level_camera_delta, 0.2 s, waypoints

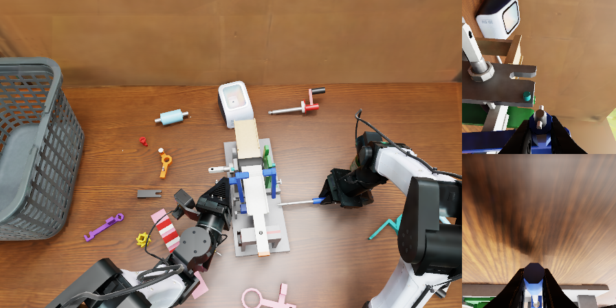R 246 834 313, -45 89 -4, 10 0 -100, 14. L -21 690 295, 32 5 95, -9 -99 9, 16. Camera 866, -1 88 48, 100 1 0

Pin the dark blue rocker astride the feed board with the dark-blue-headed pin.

R500500500500500500486 L492529496494499503484
